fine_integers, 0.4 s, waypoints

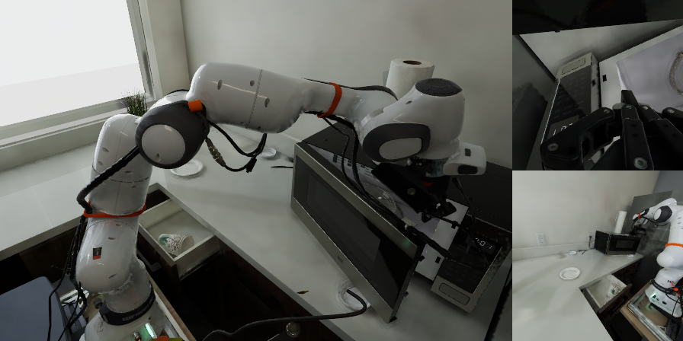R 590 -447 277, 29 -12 -95, 40 92 1, 0. Camera -76 -587 751, 56 64 -53, 75 -66 0
58994,-44746,27729,5766,27652,-785,0

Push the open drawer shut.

43310,-38533,27575,6661,28506,-1080,27
